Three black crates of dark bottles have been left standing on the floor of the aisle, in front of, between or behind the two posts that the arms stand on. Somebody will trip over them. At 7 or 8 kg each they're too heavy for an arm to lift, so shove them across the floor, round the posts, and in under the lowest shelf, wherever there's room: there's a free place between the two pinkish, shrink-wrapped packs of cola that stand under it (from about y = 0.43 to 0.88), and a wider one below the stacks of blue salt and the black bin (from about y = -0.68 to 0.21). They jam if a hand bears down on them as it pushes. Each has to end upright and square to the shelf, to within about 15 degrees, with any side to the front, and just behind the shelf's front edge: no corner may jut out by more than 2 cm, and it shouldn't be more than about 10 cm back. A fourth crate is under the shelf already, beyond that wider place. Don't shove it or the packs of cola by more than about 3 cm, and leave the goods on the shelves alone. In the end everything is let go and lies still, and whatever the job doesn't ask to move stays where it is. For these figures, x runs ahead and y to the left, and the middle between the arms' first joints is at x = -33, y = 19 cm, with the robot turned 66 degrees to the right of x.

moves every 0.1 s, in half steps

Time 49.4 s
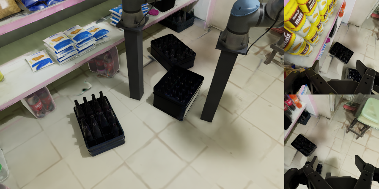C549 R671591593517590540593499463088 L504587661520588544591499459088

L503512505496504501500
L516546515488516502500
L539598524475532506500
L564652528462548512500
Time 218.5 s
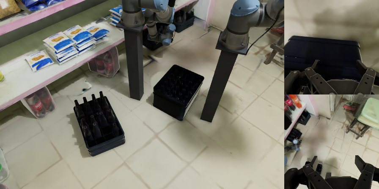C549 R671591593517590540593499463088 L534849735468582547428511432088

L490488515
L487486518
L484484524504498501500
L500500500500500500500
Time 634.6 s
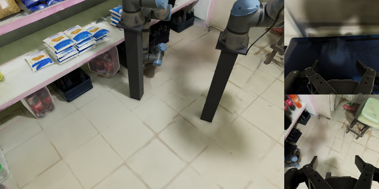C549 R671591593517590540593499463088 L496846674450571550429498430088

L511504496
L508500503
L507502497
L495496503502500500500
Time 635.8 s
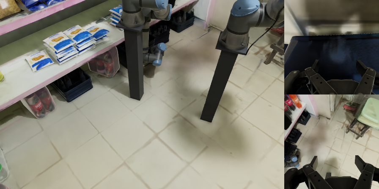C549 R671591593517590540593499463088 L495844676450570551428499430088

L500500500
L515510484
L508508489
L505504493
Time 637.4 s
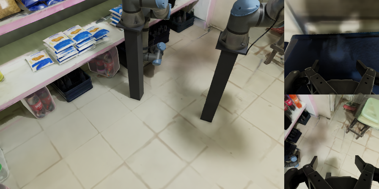C549 R671591593517590540593499463088 L493843677449569551429499430088

L500500500
L518510487
L510504498
L505504495
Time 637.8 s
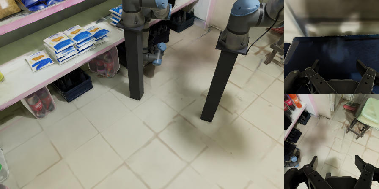C549 R671591593517590540593499463088 L495844676449569551429499430088

L502512500
L506522501502500500500
L510532504
L508522501504500501500
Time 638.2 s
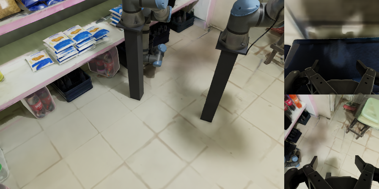C549 R671591593517590540593499463088 L496847676449569552429500430088

L499506504
L493494507
L490490513
L491490517
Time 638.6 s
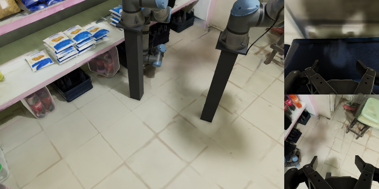C549 R671591593517590540593499463088 L495847677449568552429500430088

L489488517
L489488517
L489488517
L491488517
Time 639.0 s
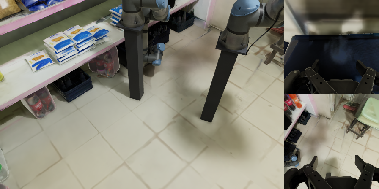C549 R671591593517590540593499463088 L493845679449568552428500430088

L489488517500498500500
L487484520
L500500500500500500500
L500500500
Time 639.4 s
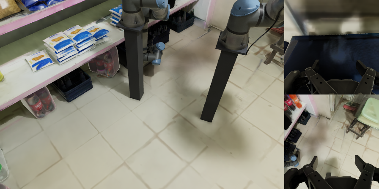C549 R671591593517590540593499463088 L492845679449569551429499430088

L514508490
L509506493
L500500498
L493494509502500502500
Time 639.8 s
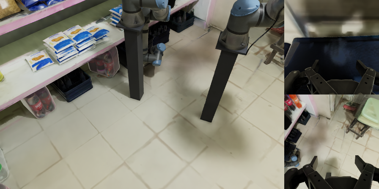C549 R671591593517590540593499463088 L493846678449569552428500430088

L490490513
L491488517
L490490513
L489488517502498498500
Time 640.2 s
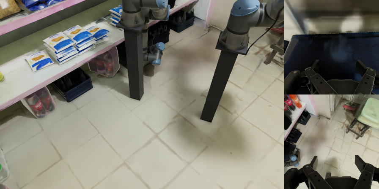C549 R671591593517590540593499463088 L492844680449568552428499430088

L489488519
L486484522
L500500500500500500500
L500500500
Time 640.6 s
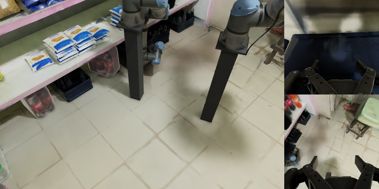C549 R671591593517590540593499463088 L491844681449568552428500430088

L515510484
L508508489
L505504493
hold
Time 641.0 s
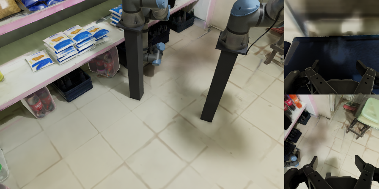C549 R671591593517590540593499463088 L493845679449568552428500430088

L502512500502500502500
L504524501
L504524499
L498510502
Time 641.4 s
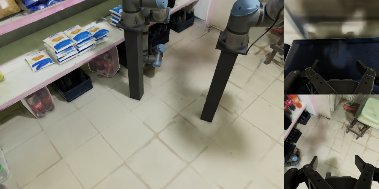C549 R671591593517590540593499463088 L493848679448567553428499430088

L493496509
L490490513
L490488515
L489488517
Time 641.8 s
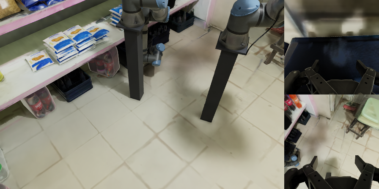C549 R671591593517590540593499463088 L491847680448568552428499430088

L489488517502498500500
L491488517
L489488517
L486484522
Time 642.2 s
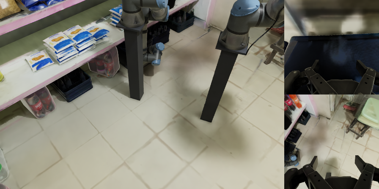C549 R671591593517590540593499463088 L491846681448568552429499430088

L500500500500500500500
L500500500
L515508484
L507508491
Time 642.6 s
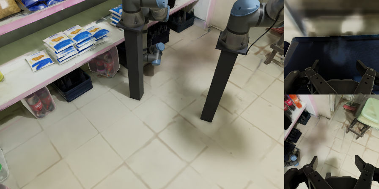C549 R671591593517590540593499463088 L491846681448568552429499430088

L505506493
L497498504
L493494509504500501500
L490490515
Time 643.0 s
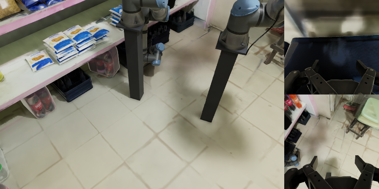C549 R671591593517590540593499463088 L491846681448567553429500430088

L489488517
L490490513
L490488515
L489488517500498500500
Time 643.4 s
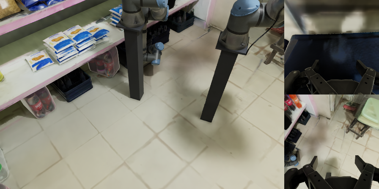C549 R671591593517590540593499463088 L489845682448567553428500430088

L487484520
L500500500500500500500
L500500500
L514510486
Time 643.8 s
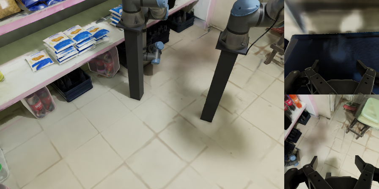C549 R671591593517590540593499463088 L489844682448567552428499430088

L512510488
L505504495
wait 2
L497496506
L493492509504500501500
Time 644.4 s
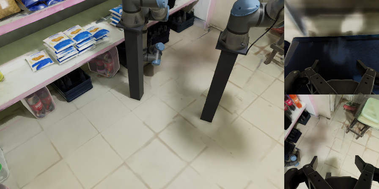C549 R671591593517590540593499463088 L490845681448567553428499430088

L490490515
L489488517
L490490513
L490488515
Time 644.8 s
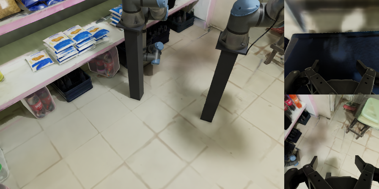C549 R671591593517590540593499463088 L489844683448567554428500431088

L489488517
L484484522502498500500
L486482524
L500500500500500500500
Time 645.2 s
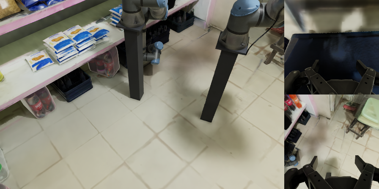C549 R671591593517590540593499463088 L487843684448567553428500430088

L500500500
L515510484
L505504493
L505504495
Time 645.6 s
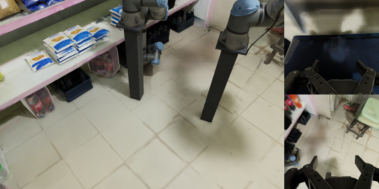C549 R671591593517590540593499463088 L489844682448567553428499431088

hold
L502512500
L506524501502500500500
L508532501
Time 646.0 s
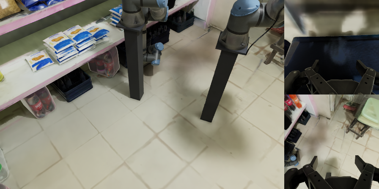C549 R671591593517590540593499463088 L489846683448567554428500431088

L501516504
L495500509502498500500
L490490513
L490488515
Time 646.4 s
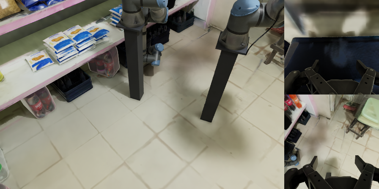C549 R671591593517590540593499463088 L488847684448566554429500430088

L489488517
L490488515
L489488517
L487486518
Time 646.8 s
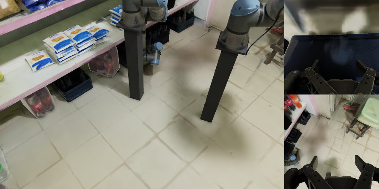C549 R671591593517590540593499463088 L487846685448567554428500430088

L484484522
L500500500500500500500
L500500500
L516508486
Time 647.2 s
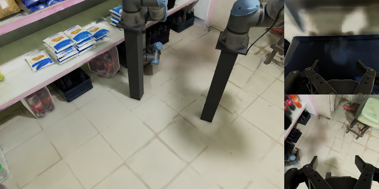C549 R671591593517590540593499463088 L487846685448567553428500430088

L507506491
L500502498
L493494509502500500500
L490490513
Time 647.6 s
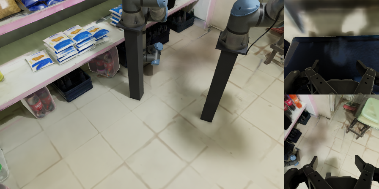C549 R671591593517590540593499463088 L487846685448566554428500430088

L489488517
L489488517
L489488517
L491488517502498500500
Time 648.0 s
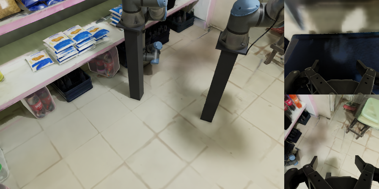C549 R671591593517590540593499463088 L486845686448567554428500431088

L487484520
L500500500500500500500
L500500500
L511508492
